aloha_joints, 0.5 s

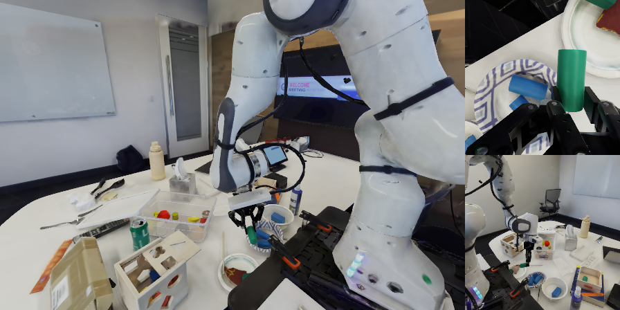R joints 43 32 -25 -147 33 157 20, 335 49 115, -26 -9 -96, 53 82 -22, 29. Camera -20 493 610, 68 -65 -34, -68 -73 3
[0.750, 0.554, -0.433, -2.569, 0.581, 2.741, 0.344, 0.33]

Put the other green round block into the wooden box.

[0.376, 0.535, -0.508, -2.400, 0.603, 2.616, 0.140, 0.00]
